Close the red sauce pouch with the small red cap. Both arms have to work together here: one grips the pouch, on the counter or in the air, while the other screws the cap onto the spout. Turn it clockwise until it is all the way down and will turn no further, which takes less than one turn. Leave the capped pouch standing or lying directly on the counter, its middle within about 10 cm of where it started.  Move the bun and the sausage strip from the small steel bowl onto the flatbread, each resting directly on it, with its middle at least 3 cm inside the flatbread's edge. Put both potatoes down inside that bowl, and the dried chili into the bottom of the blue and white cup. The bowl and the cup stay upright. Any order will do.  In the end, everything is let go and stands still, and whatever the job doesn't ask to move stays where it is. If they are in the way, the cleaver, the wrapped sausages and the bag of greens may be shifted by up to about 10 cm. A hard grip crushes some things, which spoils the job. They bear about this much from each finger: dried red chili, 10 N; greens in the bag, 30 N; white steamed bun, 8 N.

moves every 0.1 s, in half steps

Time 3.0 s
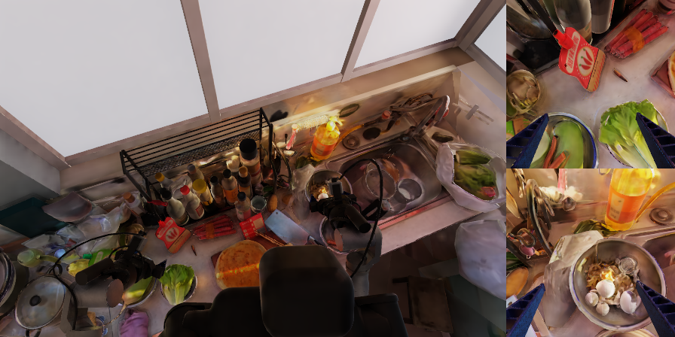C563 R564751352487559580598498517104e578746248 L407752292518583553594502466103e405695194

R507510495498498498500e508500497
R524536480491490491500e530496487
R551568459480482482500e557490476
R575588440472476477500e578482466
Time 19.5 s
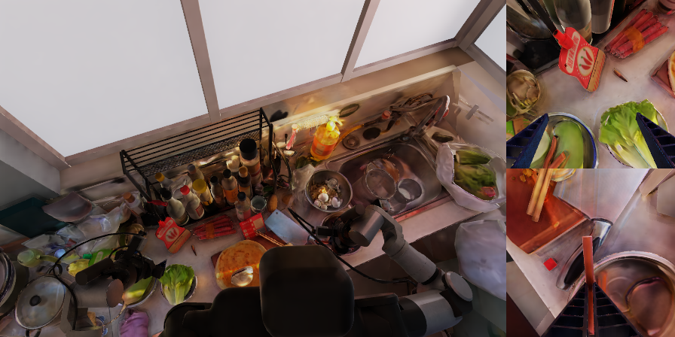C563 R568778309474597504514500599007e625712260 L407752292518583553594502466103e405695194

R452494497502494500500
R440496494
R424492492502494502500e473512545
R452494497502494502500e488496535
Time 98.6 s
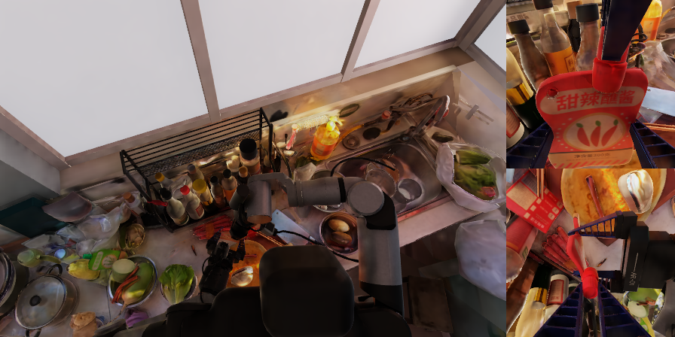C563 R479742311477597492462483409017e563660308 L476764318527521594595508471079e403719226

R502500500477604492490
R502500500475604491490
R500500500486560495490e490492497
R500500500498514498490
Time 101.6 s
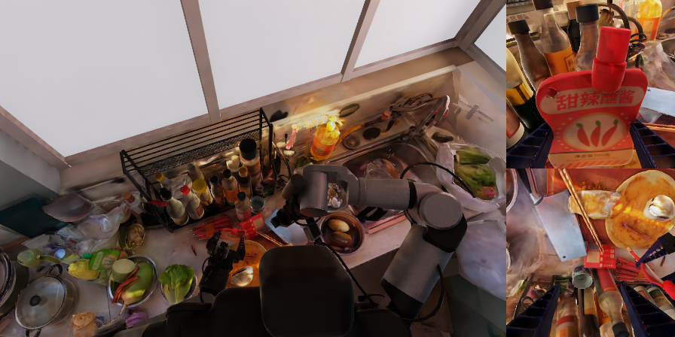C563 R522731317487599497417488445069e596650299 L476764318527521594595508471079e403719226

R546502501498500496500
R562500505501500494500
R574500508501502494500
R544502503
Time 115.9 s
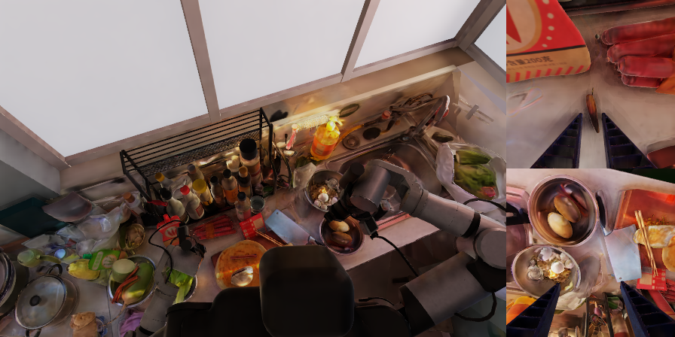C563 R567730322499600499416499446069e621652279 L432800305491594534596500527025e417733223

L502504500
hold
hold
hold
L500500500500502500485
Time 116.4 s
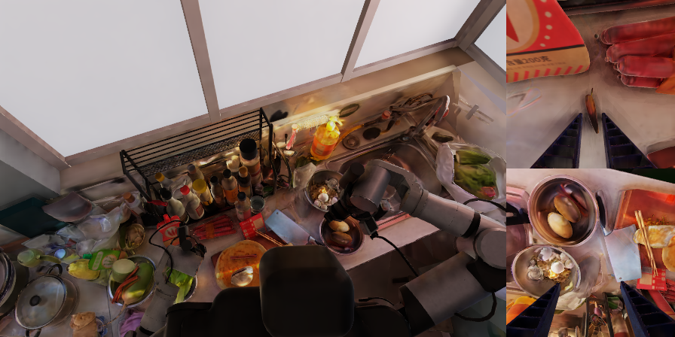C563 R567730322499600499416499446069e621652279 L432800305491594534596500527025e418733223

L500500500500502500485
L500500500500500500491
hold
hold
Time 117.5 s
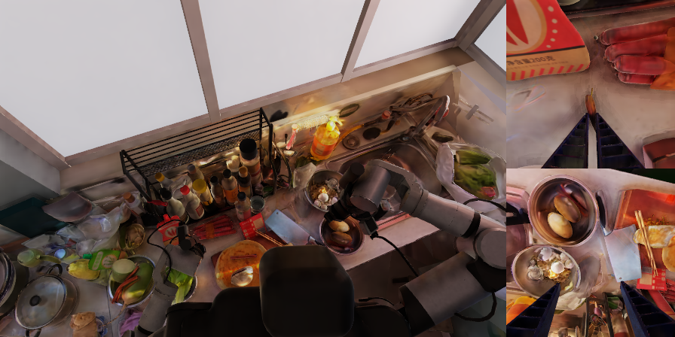C563 R567730322499600499416499446069e621652279 L432796304491594533596500527010e417733224

L502472504
L502472504
L502470502
L504466502
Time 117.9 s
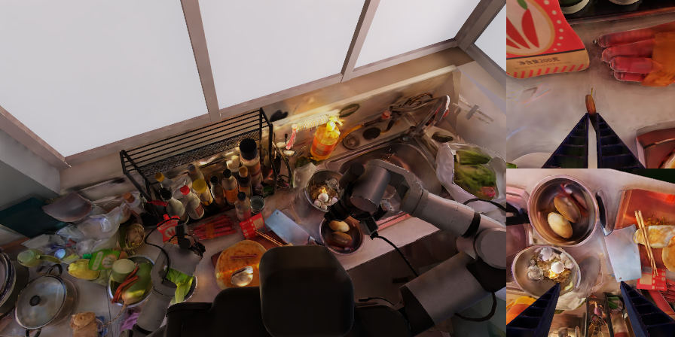C563 R567730322499600499416499446069e621652279 L433791304491594533596500527010e415732225

L504466502
L504472502e476482514
L502484502e479484510
L502494502
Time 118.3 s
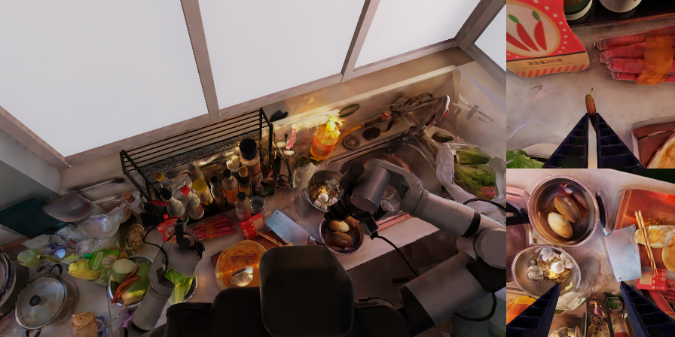C563 R567730322499600499416499446069e621652279 L433787304490594534596500527010e412729226

L504498502
L504498502
L502498502
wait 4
L509496507500504500500e499502508
L532492519500518498500e499504526
L563486535500538496500e499504548
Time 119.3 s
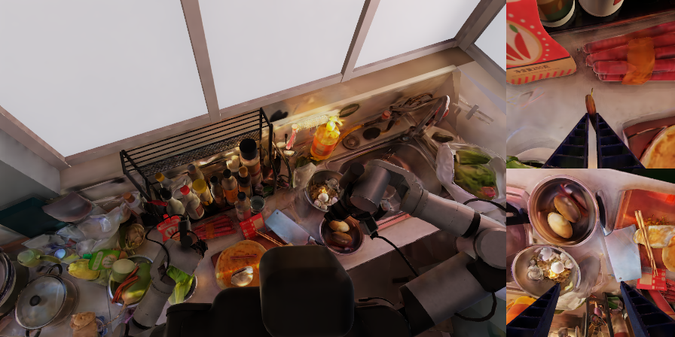C563 R567730322499600499416499446069e621652279 L438785307495594535599498517010e412730231

L586476545500554498500e498502572
L605466551502568500500e500498593
L615456552504580502500e503490605
L616448544505588507500e506478613
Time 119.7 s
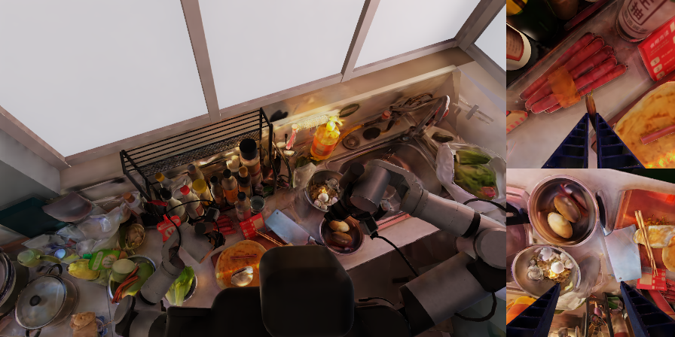C563 R567730322499600499416499446069e621652279 L460777316514593534594499465010e413728249

L611442536507592511500e510468618
L600442527506594515500e516456616
L584442519508590519500e519446611
L567444511510584521500e520440599
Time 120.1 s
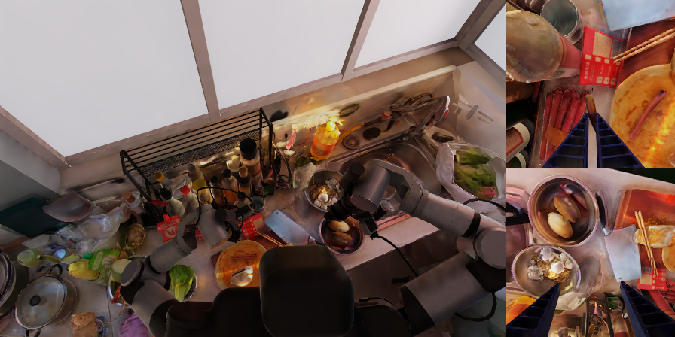C563 R567730322499600499416499446069e621652279 L478767320524593526557508418010e415721269

L550448505508578523500e521436585
L534456504508566523500e521438571
L522464502506552521500e518444554
L512474501504540517500e514456538
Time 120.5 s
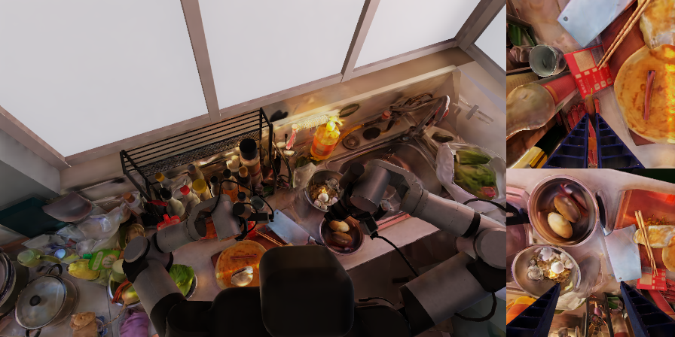C563 R567730322499600499416499446069e621652279 L486757321521596519505519402010e419708284

L504484502503522510500e508474521
L498494502500508504500e503490508
hold
hold
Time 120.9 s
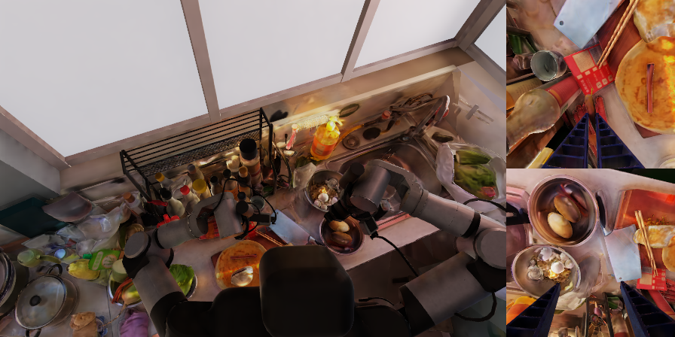C563 R567730322499600499416499446069e621652279 L487755321519596518497519402010e420705287

hold
hold
L502504502e504500502
L512510503498502502500e511500509
L525520507494506503500e524498519
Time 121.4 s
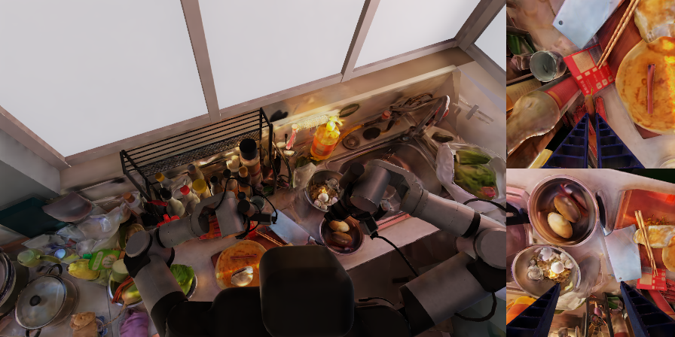C563 R567730322499600499416499446069e621652279 L488757322519597517497518402010e422705288

L535530512490510503500e535494526
L541538516487512505500e545492531
L542544521489512509500e555488536
L542548525491512513500e564484537
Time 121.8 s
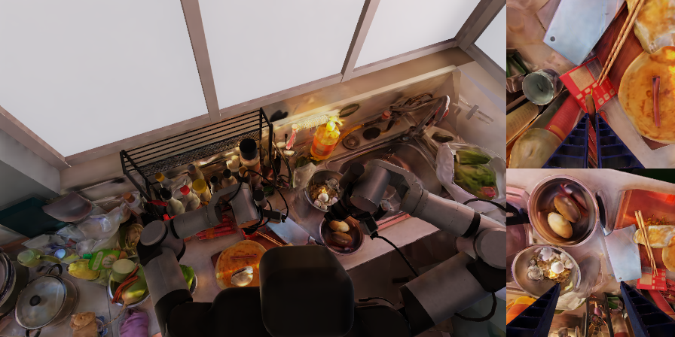C563 R567730322499600499416499446069e621652279 L496764325515599508487510401010e432703294

L535550530490512515500e569480535
L528550537494512517500e573476534
L517548546500512520500e573472530
L506540553502510522500e574470524
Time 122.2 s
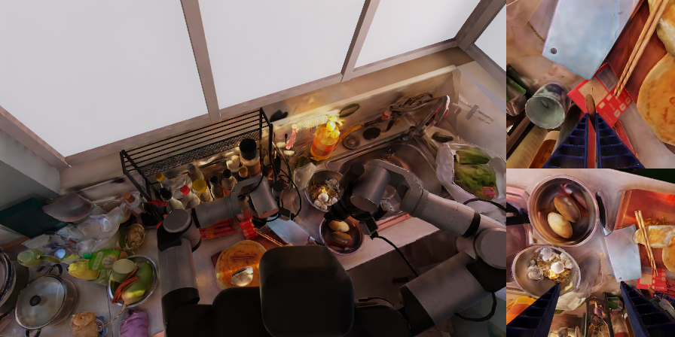C563 R567730322499600499416499446069e621652279 L502774333503600504477504403010e446698300

L497530562506508523500e572468520
L491520567512508521500e569468513
L484508571514506522500e561470508
L483498569514506520500e556474504
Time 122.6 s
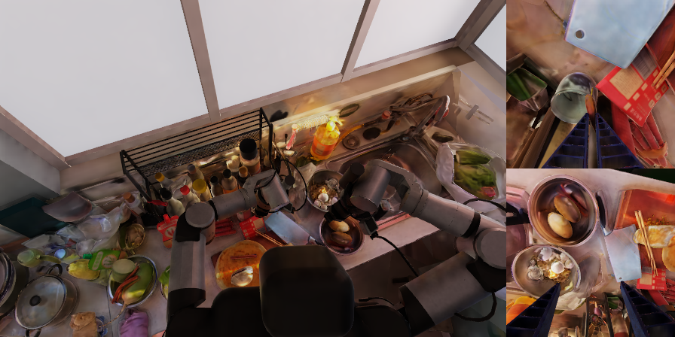C563 R567730322499600499416499446069e621652279 L500778345490599510472507404010e459693303

L486490561512504515500e546478503
L487490547511502511500e534484500
L493492529507502507500e520492500
L499496510e510498499
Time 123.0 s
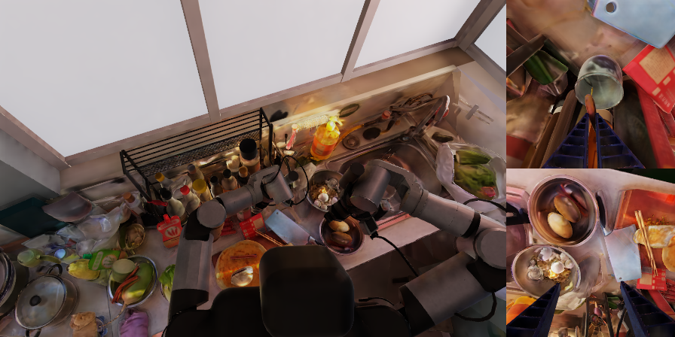C563 R567730322499600499416499446069e621652279 L498776354482597517469511406010e465690303

hold
hold
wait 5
L498512500
L496524500
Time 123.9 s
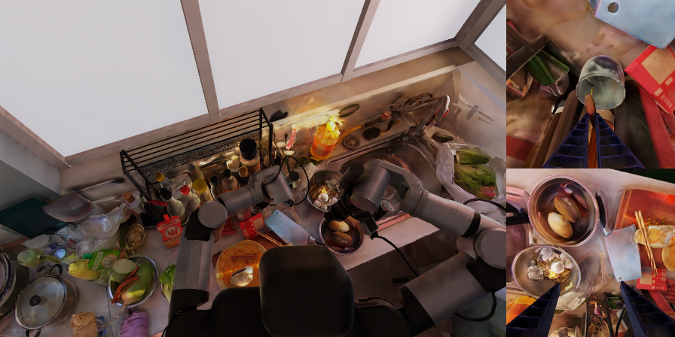C563 R567730322499600499416499446069e621652279 L498776355482597518468512406010e466690303

L496532498500500502500
L498524498
L498524496
L496528498
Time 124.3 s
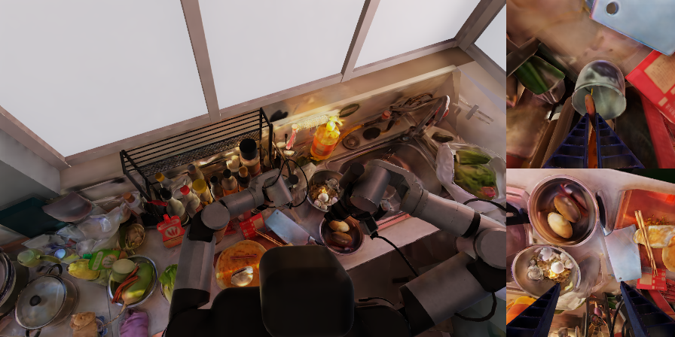C563 R567730322499600499416499446069e621652279 L497782355481597518468511406010e467693302

L498532496500500502500
L498520498
L498520498
L498526500
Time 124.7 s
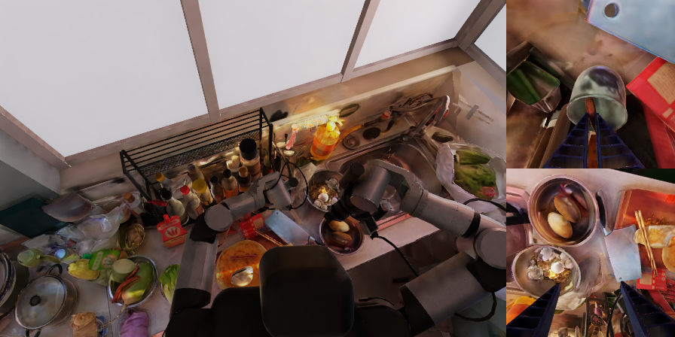C563 R567730322499600499416499446069e621652279 L497786355480596518468511406010e469696302

L500522498
L500520500
L500526500
L498520498
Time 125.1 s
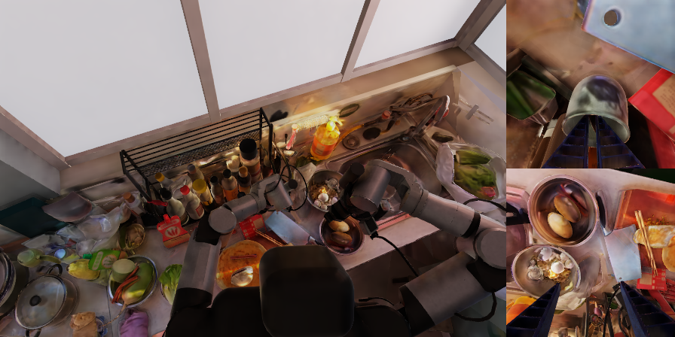C563 R567730322499600499416499446069e621652279 L497791354480596518468511406010e471698301

L498508498
hold
L500502500500500500508
L500502500500500500508
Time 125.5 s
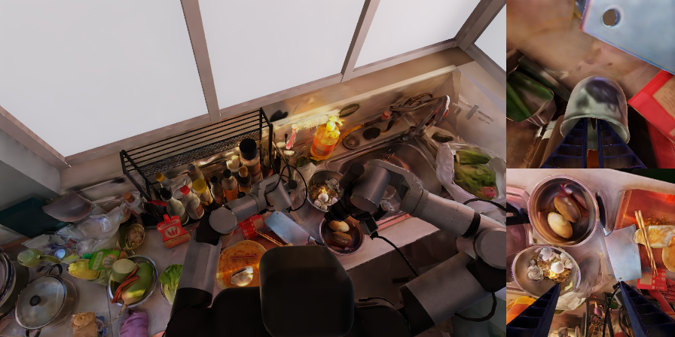C563 R567730322499600499416499446069e621652279 L497791354480596518468511406014e471699300

L500502500500500500506
hold
hold
hold
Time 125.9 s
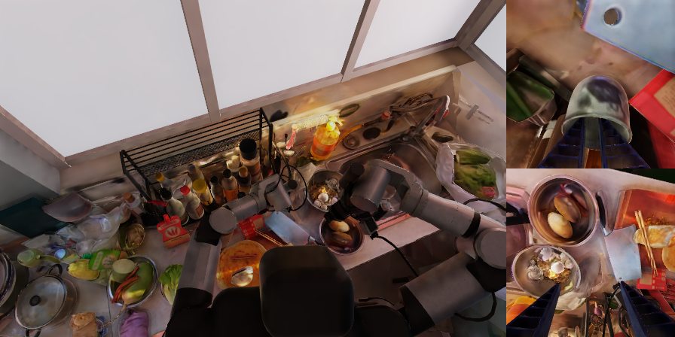C563 R567730322499600499416499446069e621652279 L497791355480596518468511406017e471698300

L500490498
L500478498
L500468500
L502464502
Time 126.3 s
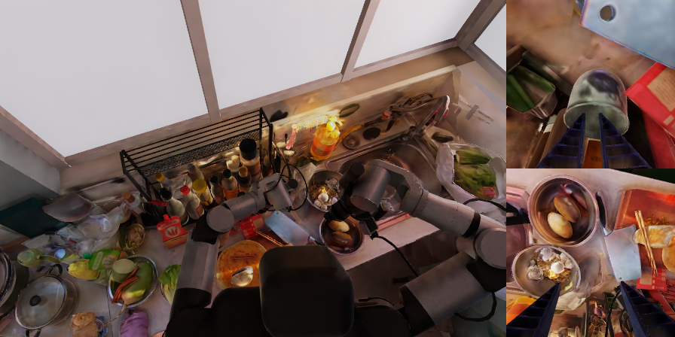C563 R567730322499600499416499446069e621652279 L497787354480596518468511406018e469696301

L502470502
L502470504
L500468502
L502466504
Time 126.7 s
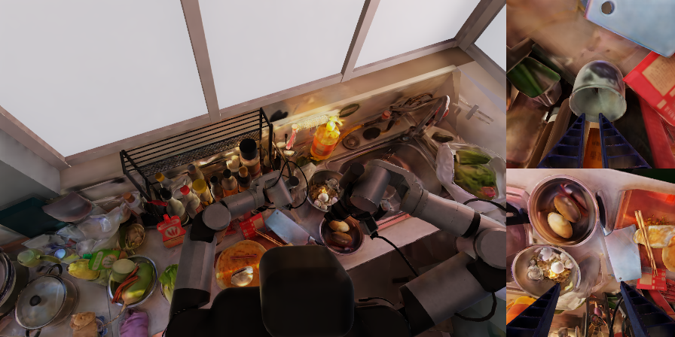C563 R567730322499600499416499446069e621652279 L497782354480596518468511406018e468693302

L502466502
L502472502e493472505
L500484502e498480504
L497492506
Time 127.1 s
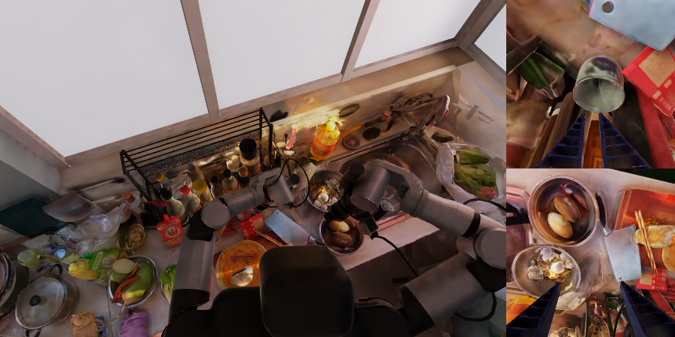C563 R567730322499600499416499446069e621652279 L497778354480596518468511406018e467690303

L498496504
L498496502
L498496502
L500496504
L500496502
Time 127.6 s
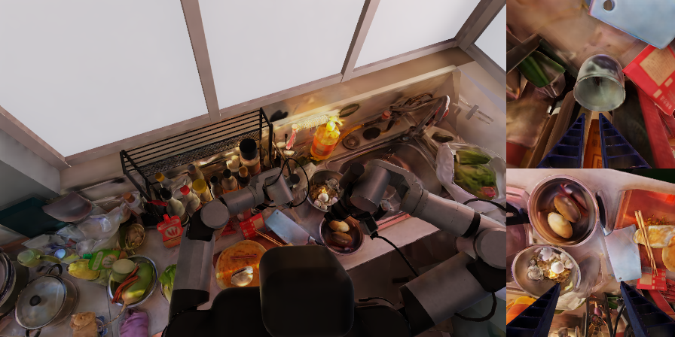C563 R567730322499600499416499446069e621652279 L497778354480596518468511406018e467689303

hold
hold
hold
hold
L500498498500496496500e494498501
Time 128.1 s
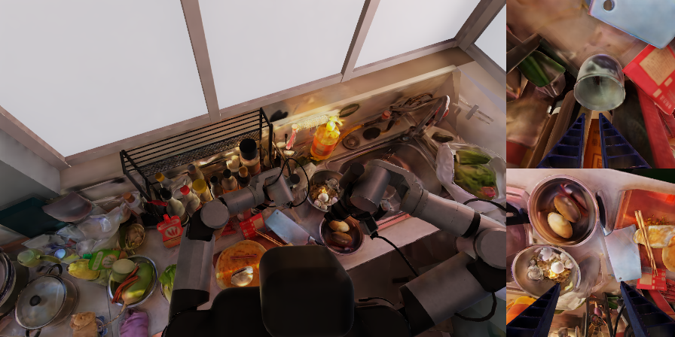C563 R567730322499600499416499446069e621652279 L497778354480596518468511406018e467689303

L505496492501492492500e480496502
L510490481500486484500e463492504
L515484469501480476500e445490504
L516474463501476472500e431486503
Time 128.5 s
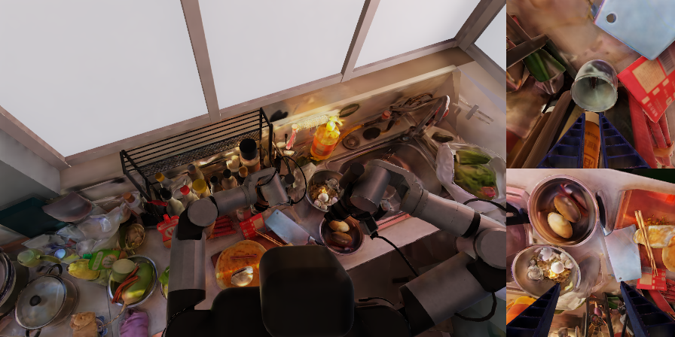C563 R567730322499600499416499446069e621652279 L499775350490598518483516403018e458687304

L519464458501474470500e428484498
L517456454501474470500e424482494
L513452451501474470500e425482490
L509452451499478472500e429482486
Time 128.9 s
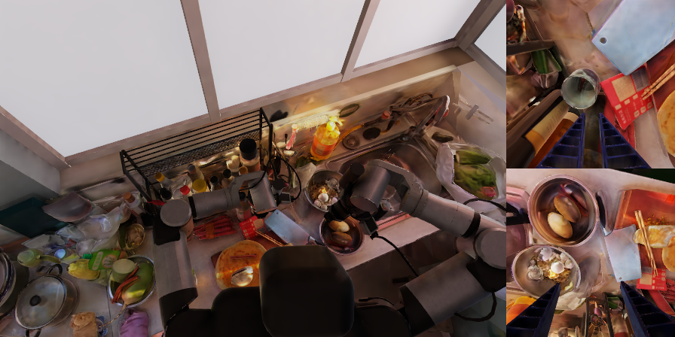C563 R567730322499600499416499446069e621652279 L501767343505598519504518402018e444684303

L505456456500482478500e441484486
L504464464500486484500e457488487
L503478476499492490500e473494491
L501492490e488498497
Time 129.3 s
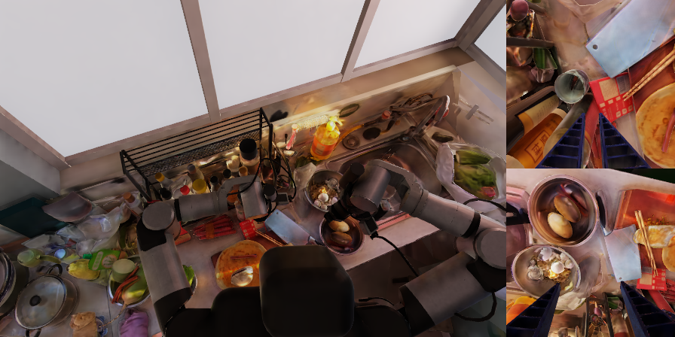C563 R567730322499600499416499446069e621652279 L502759336515597520516517403018e435681301

L501500494
hold
hold
hold
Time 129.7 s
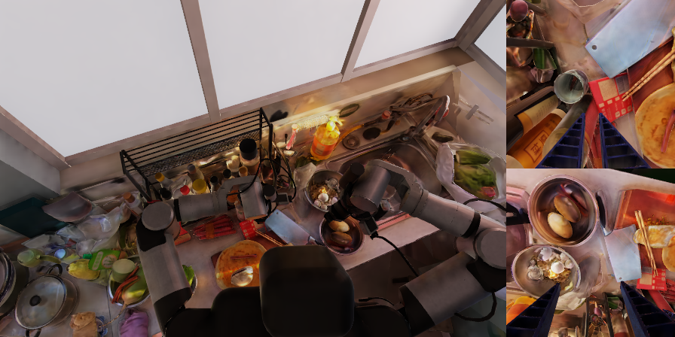C563 R567730322499600499416499446069e621652279 L502759336516597520517517403018e435681300

hold
hold
hold
hold
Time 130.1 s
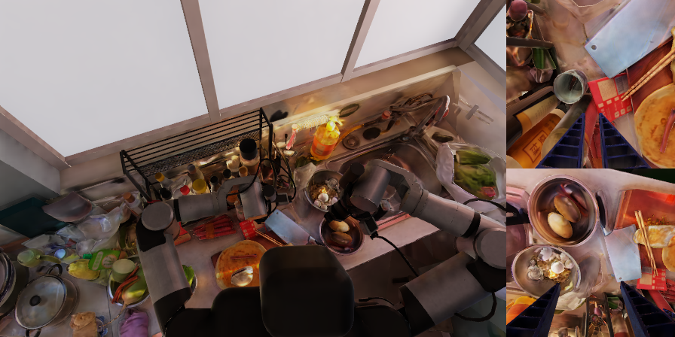C563 R567730322499600499416499446069e621652279 L502759336516597520517517403018e435681300

hold
hold
hold
hold
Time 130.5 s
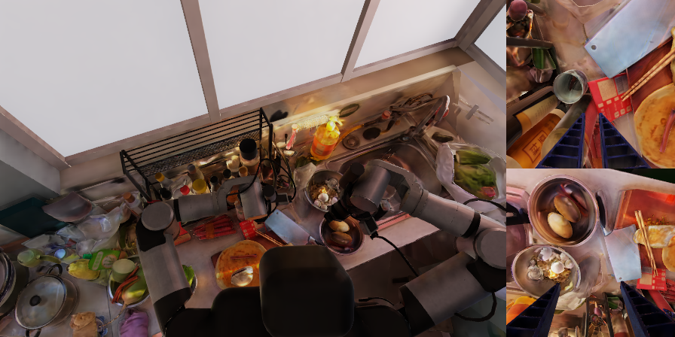C563 R567730322499600499416499446069e621652279 L502759336516597520517517403018e435681300

hold
hold
hold
